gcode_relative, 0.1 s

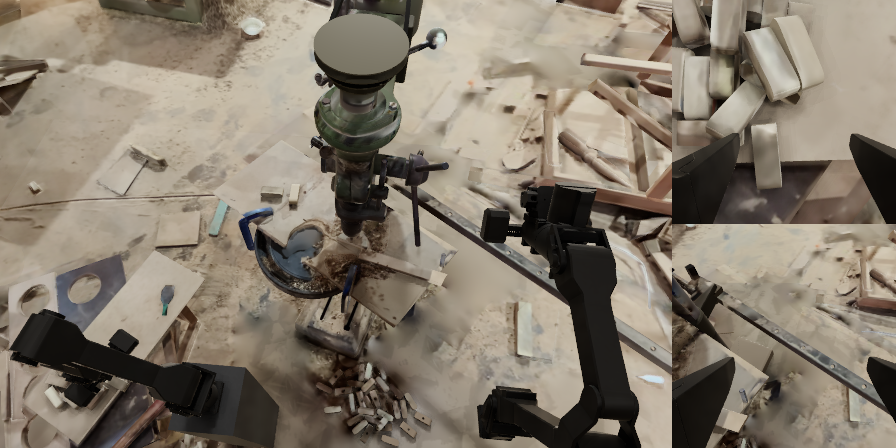R 351 -313 275, 74 0 -67, 1 -100 0, 86. L 70 634 -157, 16 33 -93, 90 -44 0, 74. Camera -109 27 979, 51 3 -86, 8 -100 1

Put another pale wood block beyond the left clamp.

T2 G91 G1 X-7.4 Y-4.5 Z-0.3 A0.0 B0.0 C1.1 S74.9
